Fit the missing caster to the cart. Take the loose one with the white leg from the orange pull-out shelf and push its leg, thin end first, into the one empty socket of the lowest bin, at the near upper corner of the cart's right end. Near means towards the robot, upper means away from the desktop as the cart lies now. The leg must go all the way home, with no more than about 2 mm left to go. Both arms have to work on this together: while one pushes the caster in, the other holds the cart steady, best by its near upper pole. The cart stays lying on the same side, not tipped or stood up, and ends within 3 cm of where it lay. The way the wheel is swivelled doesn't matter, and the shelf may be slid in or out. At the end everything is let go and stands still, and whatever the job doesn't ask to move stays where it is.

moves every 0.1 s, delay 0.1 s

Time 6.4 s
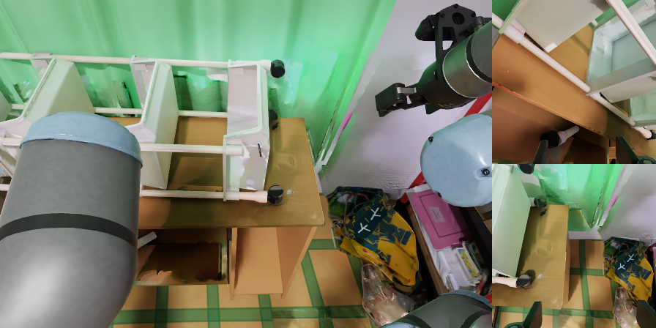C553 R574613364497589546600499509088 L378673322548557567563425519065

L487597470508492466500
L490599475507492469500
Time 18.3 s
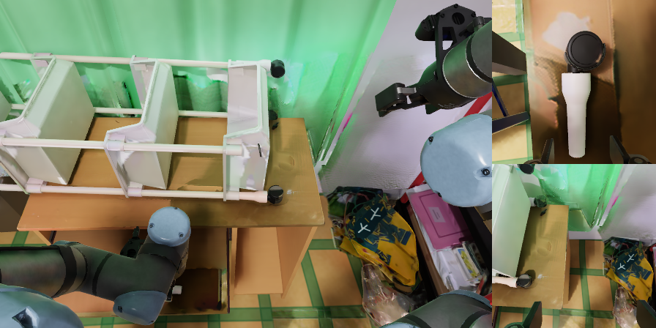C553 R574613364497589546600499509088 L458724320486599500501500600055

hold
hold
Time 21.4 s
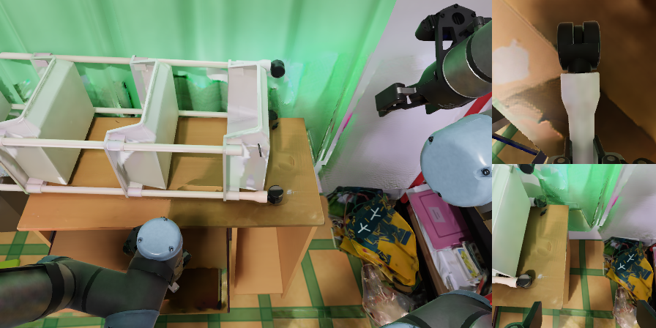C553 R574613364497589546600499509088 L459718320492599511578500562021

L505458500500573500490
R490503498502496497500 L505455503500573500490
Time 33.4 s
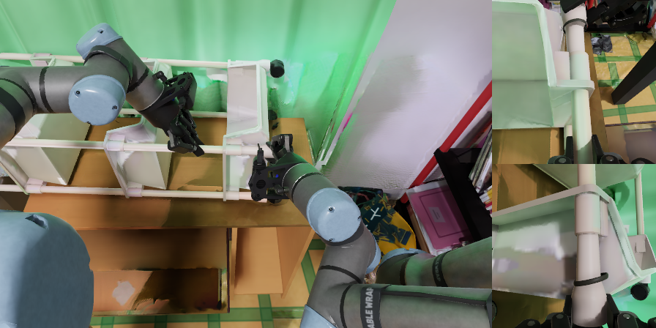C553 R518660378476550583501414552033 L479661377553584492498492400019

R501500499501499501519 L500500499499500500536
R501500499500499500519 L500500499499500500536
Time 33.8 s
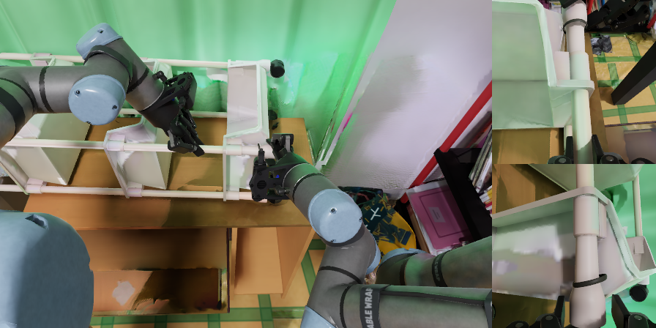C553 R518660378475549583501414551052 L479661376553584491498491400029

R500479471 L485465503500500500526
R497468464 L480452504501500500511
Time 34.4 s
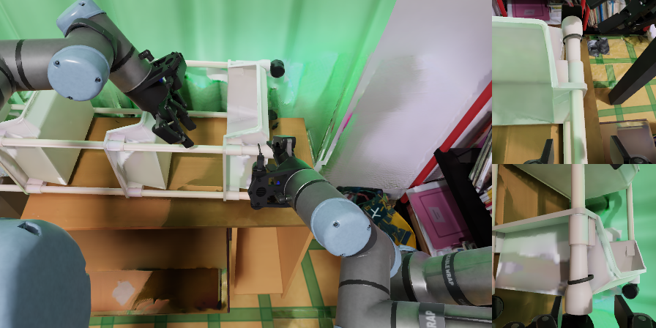C553 R517650368476550583500414551053 L473648377553584491498491400055

R499491494 L495488501
R500495497 L497493501
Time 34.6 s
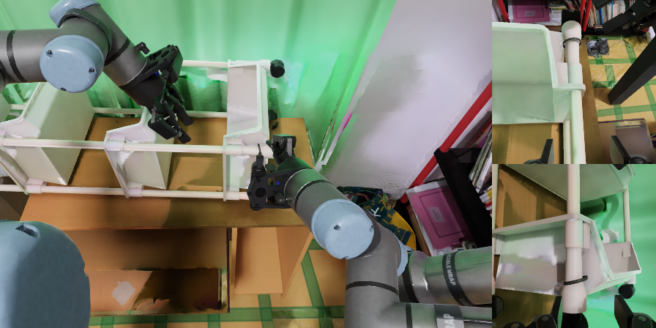C553 R517649367476550583500414551053 L473645377553584491498491400055

R500498498 L498496501
L498498501
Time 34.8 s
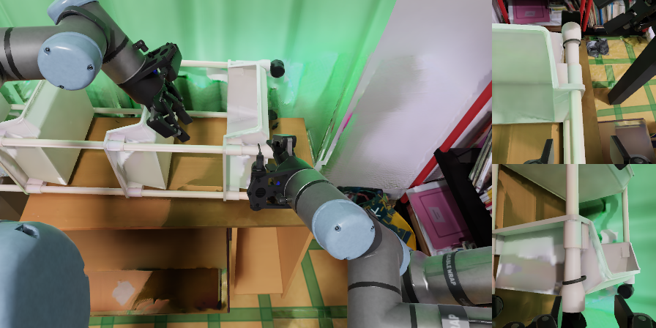C553 R517648366475549583500414551053 L473645377553584491498491400055

L498498501
hold
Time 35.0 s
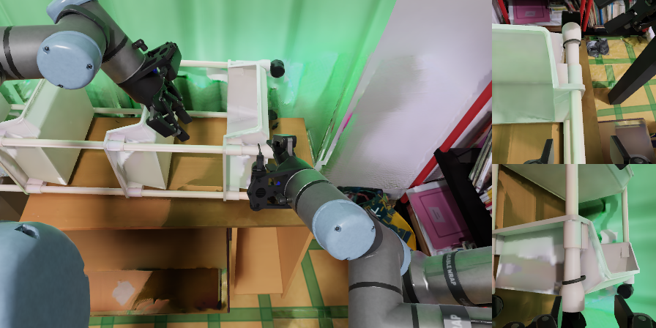C553 R517648366475549583500414551053 L472645377553584492498491400055

hold
hold
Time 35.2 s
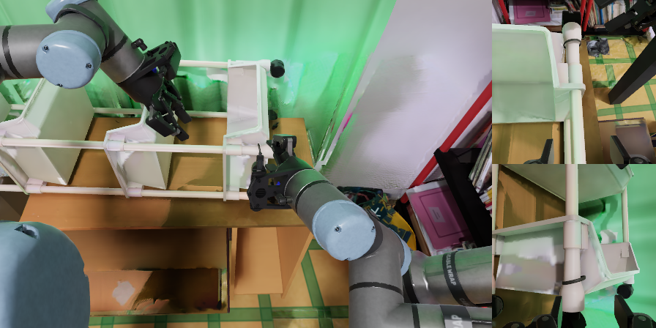C553 R517648366475549583500414551053 L472644377553584492498491400055

hold
hold
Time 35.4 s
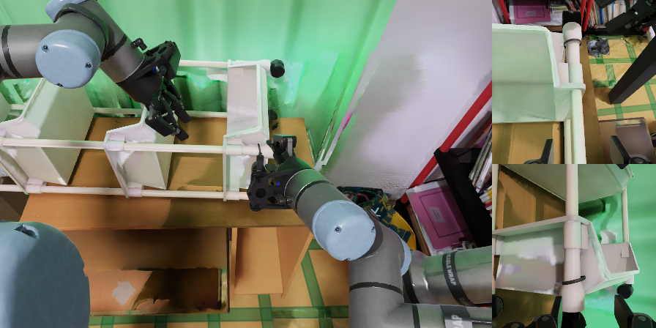C553 R517648366475549583500414551053 L472644377553584492498492400055

hold
hold
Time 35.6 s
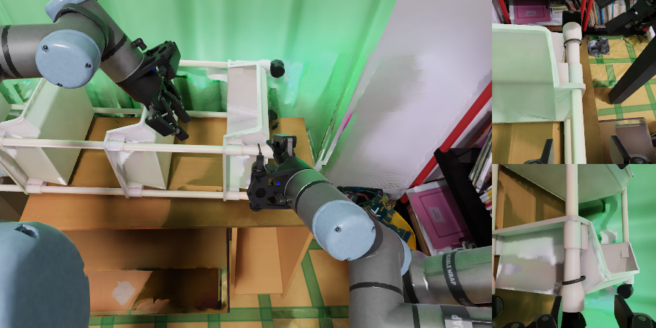C553 R517648366475549583501414551053 L472644377553584492498492400055

hold
hold
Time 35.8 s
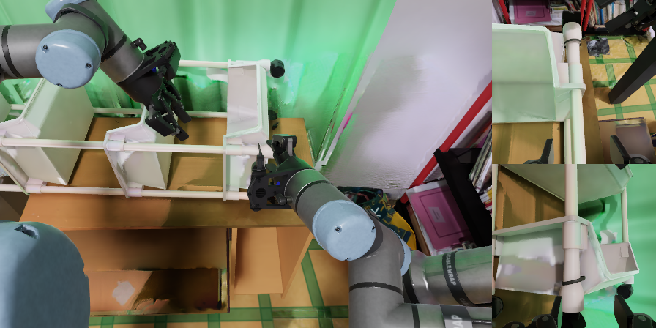C553 R517648366475549583501414551053 L472644377553584492498492400055

hold
hold
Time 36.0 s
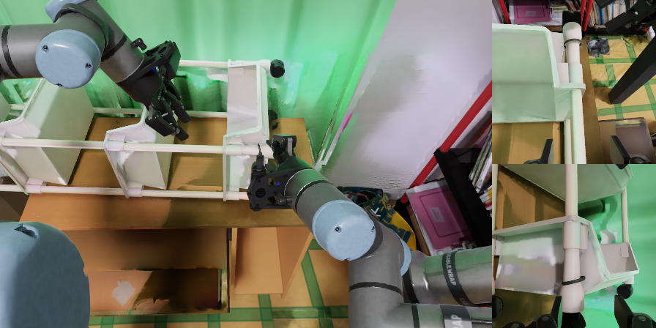C553 R517648366475549583500414551053 L472644377553584492498492400055

hold
hold
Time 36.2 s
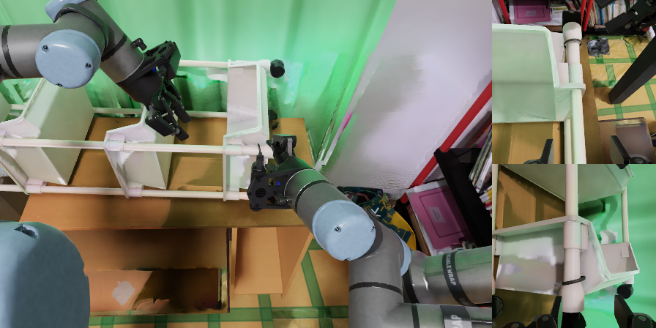C553 R517648366475549583500414551053 L472644377553584492498492400055

hold
hold
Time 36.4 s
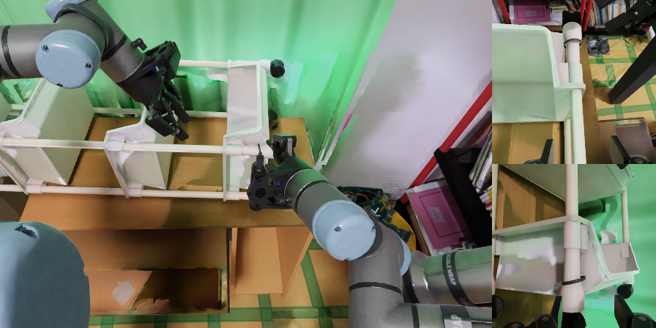C553 R517648366475549583500414551053 L472644377553584492498491400055

done
